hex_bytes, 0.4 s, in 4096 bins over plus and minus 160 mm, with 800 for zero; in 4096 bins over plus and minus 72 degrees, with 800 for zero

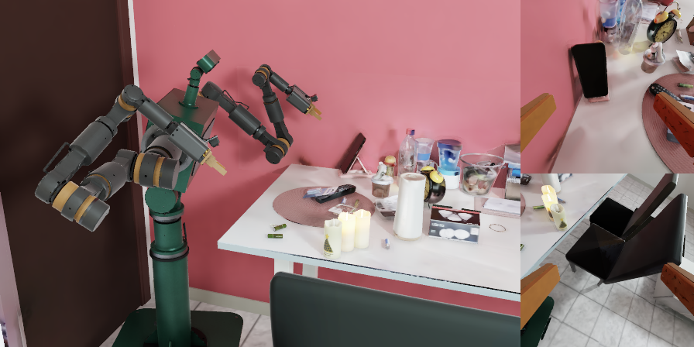R -99 466 1312, 75 65 -7, 11 -23 -97, 72. L 234 546 2188, 78 62 -7, -10 1 -100, 72. Base. Camera 812, 0 34 94, 100 0 0

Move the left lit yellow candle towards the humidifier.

80080080080080080000080080080080080080000085A791840
